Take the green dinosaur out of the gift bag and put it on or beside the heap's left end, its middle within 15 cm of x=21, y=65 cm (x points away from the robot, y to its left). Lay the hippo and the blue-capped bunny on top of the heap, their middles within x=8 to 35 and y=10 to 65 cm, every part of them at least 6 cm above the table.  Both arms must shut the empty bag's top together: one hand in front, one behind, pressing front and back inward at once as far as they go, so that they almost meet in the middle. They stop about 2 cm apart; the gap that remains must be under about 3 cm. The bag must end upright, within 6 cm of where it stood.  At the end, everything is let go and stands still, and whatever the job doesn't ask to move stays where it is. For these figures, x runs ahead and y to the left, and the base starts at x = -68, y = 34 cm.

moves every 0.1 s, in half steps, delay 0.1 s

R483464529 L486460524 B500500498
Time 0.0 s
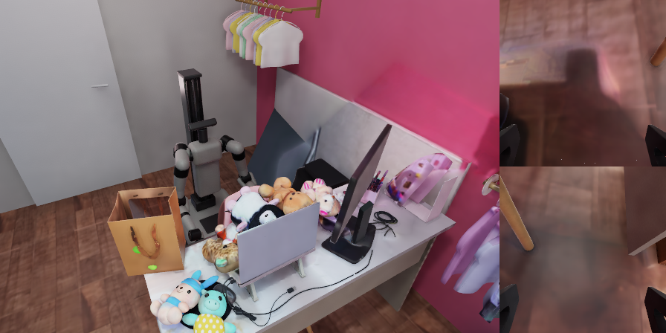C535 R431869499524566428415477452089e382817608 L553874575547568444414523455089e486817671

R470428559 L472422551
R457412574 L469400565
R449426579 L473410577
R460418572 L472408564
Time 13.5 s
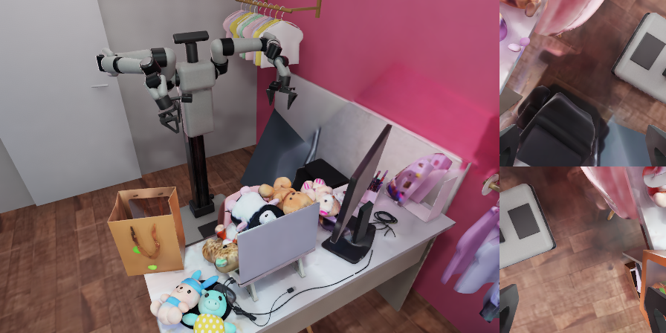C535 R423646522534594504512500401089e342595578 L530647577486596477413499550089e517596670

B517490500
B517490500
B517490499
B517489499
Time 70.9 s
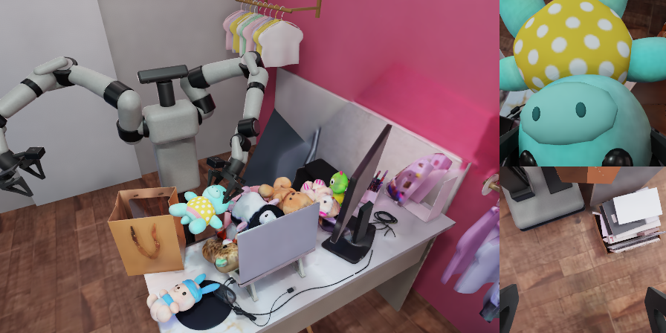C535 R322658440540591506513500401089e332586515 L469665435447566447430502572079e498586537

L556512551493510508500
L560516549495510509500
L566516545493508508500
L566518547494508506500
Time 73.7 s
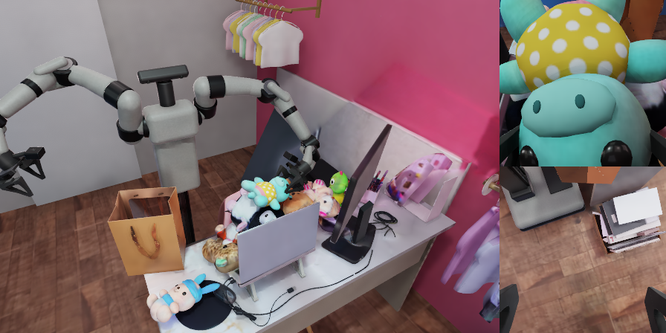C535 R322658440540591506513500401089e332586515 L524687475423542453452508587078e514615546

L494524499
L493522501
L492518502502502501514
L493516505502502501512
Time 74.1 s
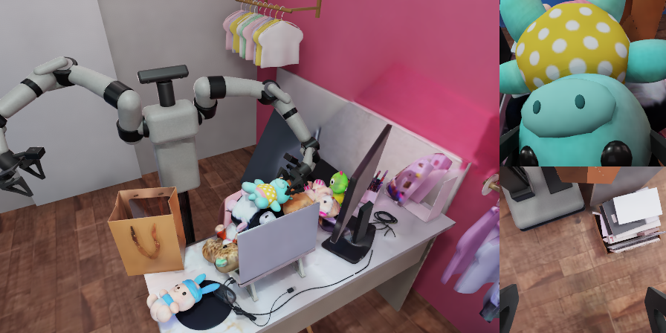C535 R322658440540591506513500401089e332586515 L524688475423542452451510587080e514616545

L493514505502502501508
L494512503
L494510503
L495510502
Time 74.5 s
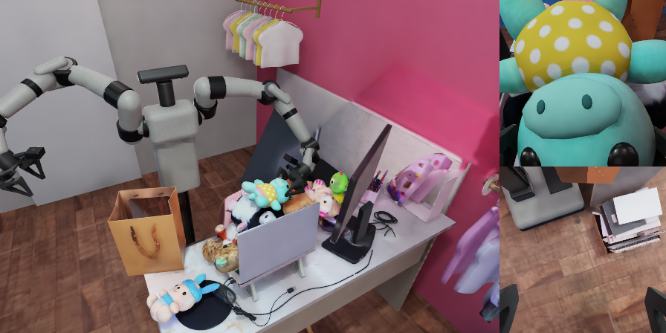C535 R322658440540591506513500401089e332586515 L524689475423542452452509587088e515616545

L496508500
L497506501
L499504502
hold
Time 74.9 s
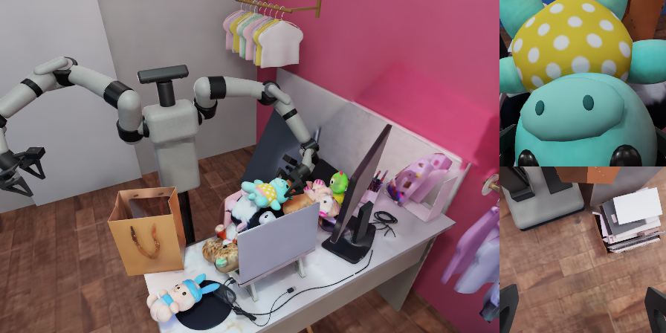C535 R322658440540591506513500401089e332586515 L523690475422542453452509587088e515616545

hold
L506464506
L513426509
L519398506501498498500
L520394502500496496500
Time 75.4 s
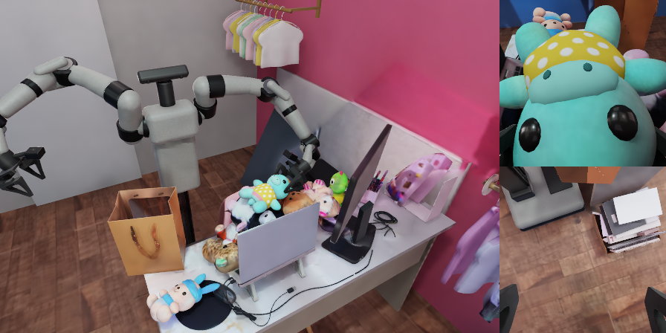C535 R322658440540591506513500401089e332586515 L524683476422543454453507588089e513612548

L507414495508488489500
L502432492517480482500
L499442490521478477500
L495440484520478477500
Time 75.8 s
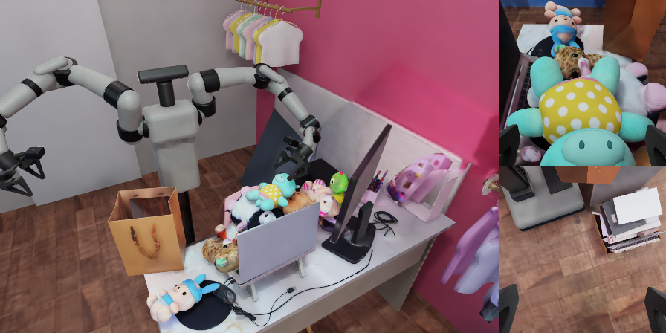C535 R322658440540591506513500401089e332586515 L525669475430553453445502584089e506601556

L483448477520478477500
L473456474520478477500
L458466468519484478500
L449474461517490477500e485488515
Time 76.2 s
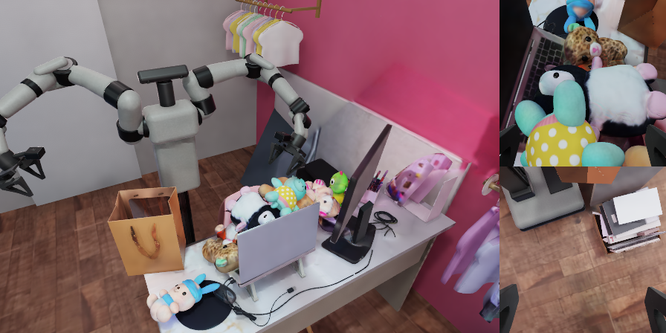C535 R322658440540591506513500401089e332586515 L521661471447571453433499574089e499594564

L451484464515494481500e495492502
L448492465512494486500
L453506470515490485500
L434502457515496485500
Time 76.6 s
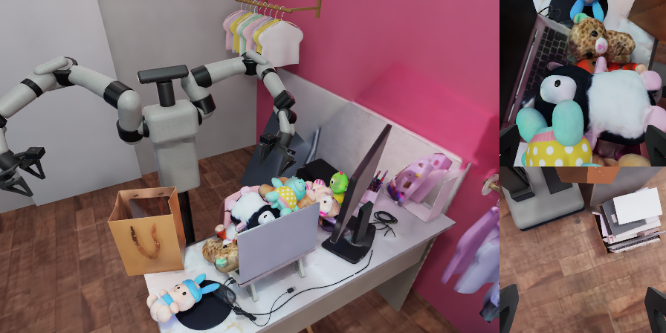C535 R322658440540591506513500401089e332586515 L512659465460582459428500569089e497592564

L447496467509500491500
L454498468507500490500
L449502463509496487500
L430502453512500486500
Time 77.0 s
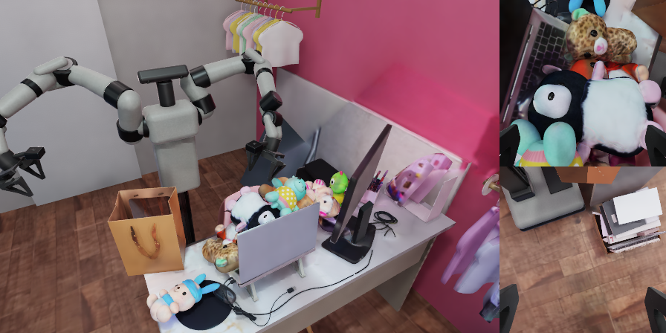C535 R322658439540591506513500401089e332586515 L503660458468588465426500567089e497589557

L446498466508504493500
L453502470506510494500
L448506465506514494500
L434506455504520493500e511504438
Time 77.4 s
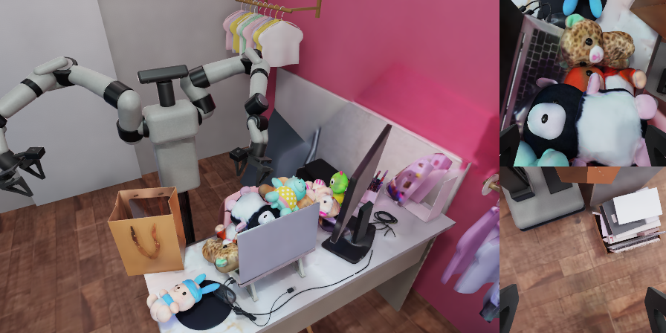C535 R322658439540591506513500401089e332586515 L492661451472592471429501570089e498586548

L454506468502512496500e511508458
L459514475505512496500
L451518469507514495500
L435514456506518494500
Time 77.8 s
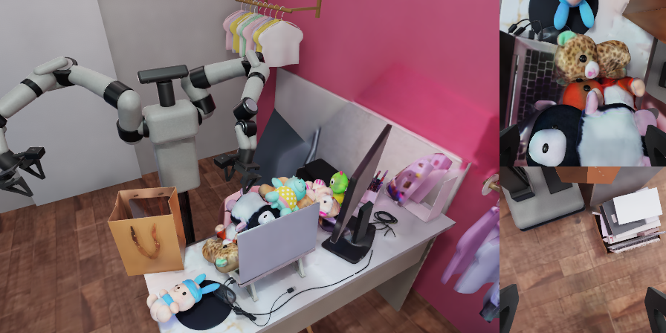C535 R322658439540591506513500401089e332586515 L483662445473593476436501577089e499586538

L455508469503512495500
L462516470506512494500
L460520460507516492500
L441524454506522494500
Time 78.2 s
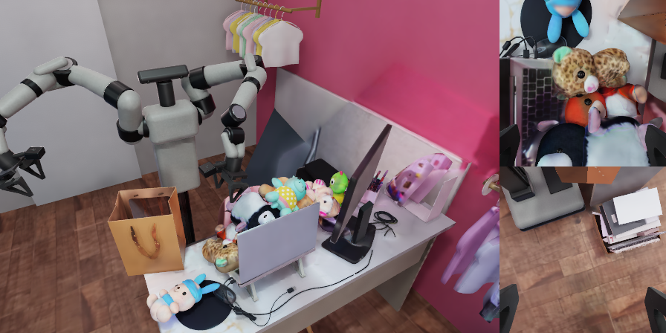C535 R322658439540591506513500401089e332586515 L475665437475595482444501583089e498587526

L453518474505514496500e497516451
L463524473504506497500e499524452
L466532463
L453544456
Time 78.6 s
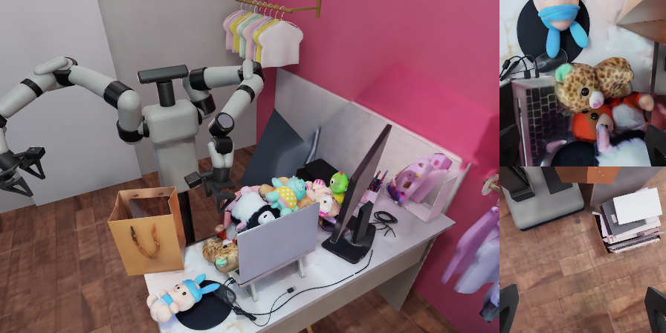C535 R322658439540591506513500401089e332586515 L466669430477596486451501587089e497590515

L463528471
L472532471503498499500
L479542463
L469556456502496501500
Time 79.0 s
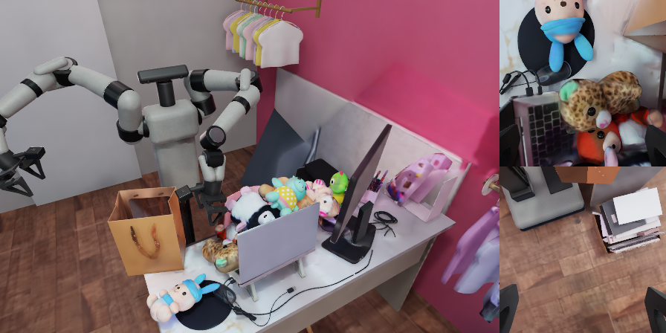C535 R322658439540591506513500401089e332586515 L461677423478597487451501587089e495595505

L473540474
L479540475499496502500
L485548469498494499500
L480566466500492500500
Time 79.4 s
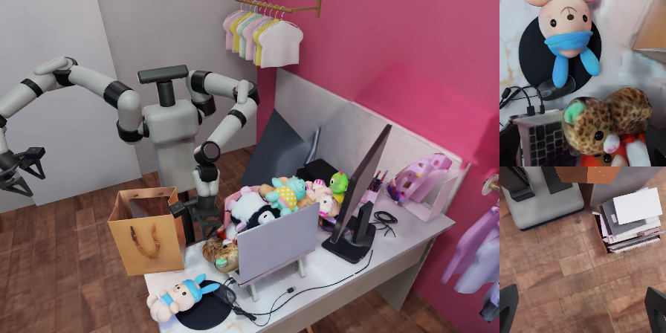C535 R322658440540591506513500401089e332586515 L456686416478596486449501586089e493602496

L478544481e496546470
L483546486
L485556481
L483562482
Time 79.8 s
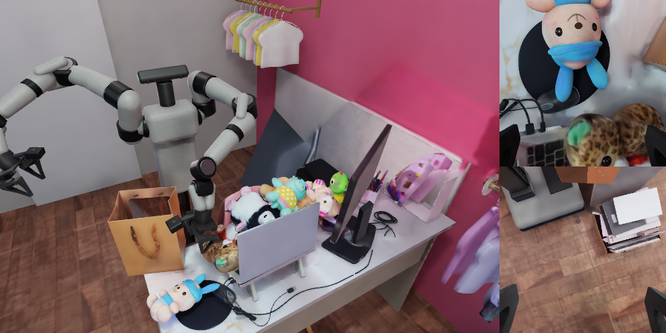C535 R322658440540591506513500401089e332586515 L454696412479597485446501584089e491611490

L478566490
L482564490
L485562494
L489538496
